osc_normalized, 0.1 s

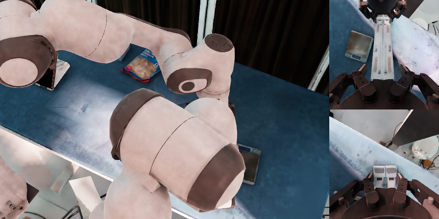R 295 -297 15, 0 0 -100, -53 85 0, 56. L 442 -202 139, -11 -6 -99, -52 85 0, 85. Camera -158 -399 1193, 47 27 -84, 50 -86 0

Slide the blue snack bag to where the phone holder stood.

[0.000, -0.001, 0.011, -0.002, -0.006, 0.001, -1.00, 0.022, 0.014, 0.037, 0.000, 0.000, 0.000, -1.00]
